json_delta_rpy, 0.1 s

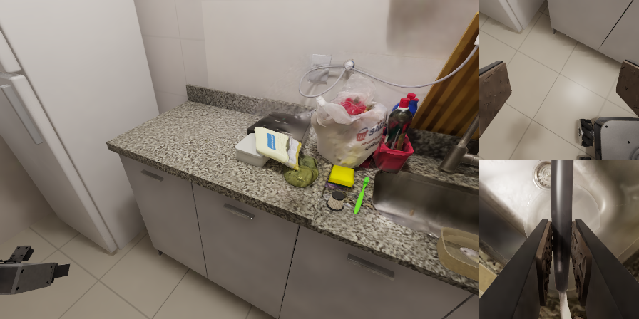R 473 -709 289, 21 -3 -98, 28 -96 9, 12. L 366 459 196, 56 4 -83, 3 -100 -3, 78. Base. Camera 81 -1 716, 82 0 -58, 0 -100 -1

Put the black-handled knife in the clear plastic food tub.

{"right": {"position": {"x": -4.5, "y": 5.5, "z": -2.2}, "rotation": {"roll": -0.1, "pitch": 1.0, "yaw": 2.1}, "grip": 0.00}}
